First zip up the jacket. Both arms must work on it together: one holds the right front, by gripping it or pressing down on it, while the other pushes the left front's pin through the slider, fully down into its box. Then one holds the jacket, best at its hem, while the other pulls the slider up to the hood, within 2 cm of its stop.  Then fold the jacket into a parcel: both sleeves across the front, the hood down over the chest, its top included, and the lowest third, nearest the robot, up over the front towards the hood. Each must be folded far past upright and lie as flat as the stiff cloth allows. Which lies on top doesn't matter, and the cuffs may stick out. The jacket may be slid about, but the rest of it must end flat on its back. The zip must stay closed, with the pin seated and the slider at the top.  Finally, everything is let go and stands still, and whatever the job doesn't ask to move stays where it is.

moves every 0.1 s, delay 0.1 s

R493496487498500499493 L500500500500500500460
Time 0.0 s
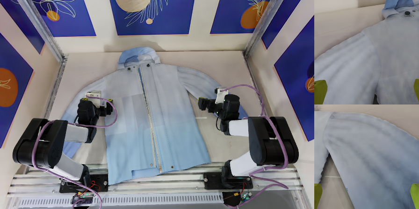C560 R563701379481547586598515514093 L424696374495536593599510501093

R486492474496499498493 L500500500500500500460
R481488463495499497500 L500500500500500500460
R485488471496499498500 L500500500500500500471
R487495469493501498493 L500500500500500500481
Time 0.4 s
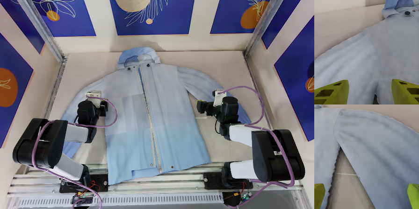C560 R558696372479548585598513516087 L424696374495536593599510501037

R488502464490502497493 L500500500500500500495
R483501457489501496500
R490501466491502497500
R493505466490503497493
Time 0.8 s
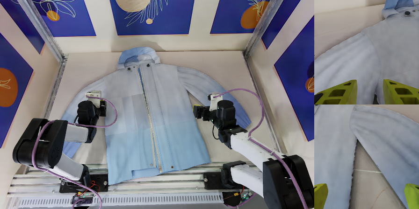C560 R551692362478551583598511519080 L424696374495536593599510501025

R492507463489504496493
R486502457489503496500
R493500468492503497500
R497500470492505496492
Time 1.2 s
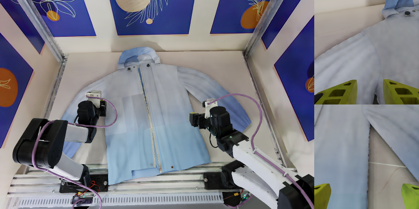C560 R544693350477558578597510521074 L424696374495536593599510501025

R495497469492506496492
R487491463494504496500
R493487475497505498500
R498491476496508497493
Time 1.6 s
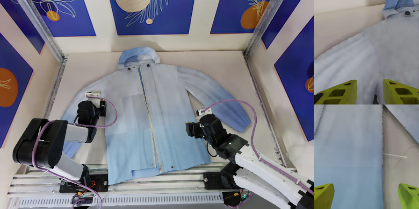C560 R538694339477566572597507524066 L424696374495536593599510501025

R498494473495509496493
R490494465495506496500
R496494476497507498500
R501498477496509497500
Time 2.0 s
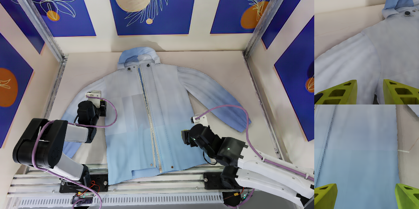C560 R532692328477569568596507526060 L424696374495536593599510501025

R500500474496509496500
R491499466496506495500
R495497477498507497500
R499498479498509497500
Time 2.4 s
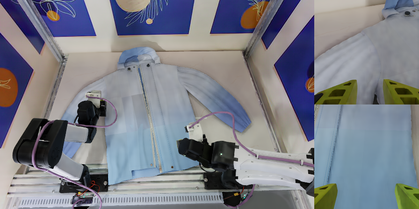C560 R527694318479575563596504527060 L424696374495536593599510501025

R499499477498509497500
R492498471497506496500
R495497478498505497500
R499497483499506497500
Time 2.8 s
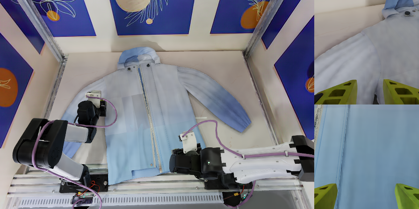C560 R522696308483579559597503525060 L424696374495536593599510501025

R501497485500506497500
R500498485500504496500
R501498488500504496500
R503497491500504496500
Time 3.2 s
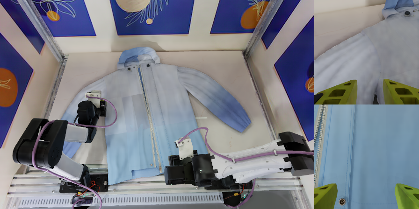C560 R520697303484580557597503523060 L424696374495536593599510501025

R503497492500503496500
R504498493500502496500
R504498493500501495500
R505498493500501495500
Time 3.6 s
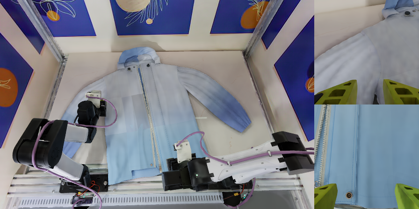C560 R518698299485581557598504521060 L424696374495536593599510501025

R504498493499501495500
R506497495500501495500
R507497498500501495500
R508497499501501495500
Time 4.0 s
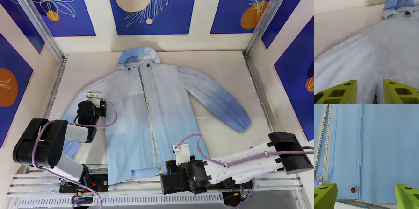C560 R516698297485582556598504521060 L424696374495536593599510501025

R509497500501501495500
R508497500501501495500
R509497501501501494500
R508497501501500495500
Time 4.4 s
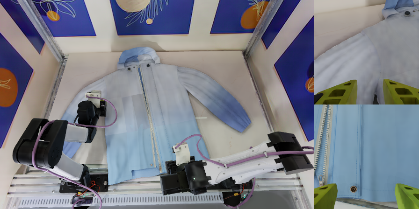C560 R517698297485582556598503521060 L424696374495536593599510501025

R507498501501500496500
R506499501501500497500
R503499500
hold
